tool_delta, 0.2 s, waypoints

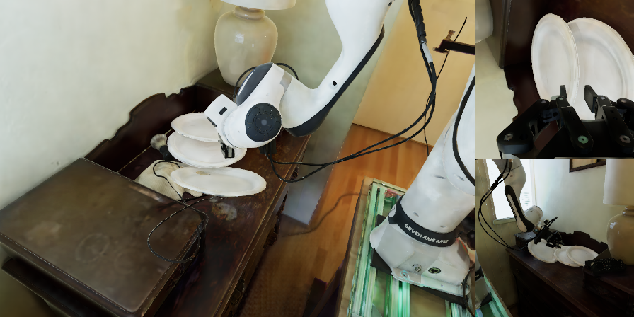R 1 486 682, -21 63 75, 12 77 -62, 32. Camera 605, 6 64 76, 100 -10 0

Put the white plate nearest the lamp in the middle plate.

R496495509502500502501
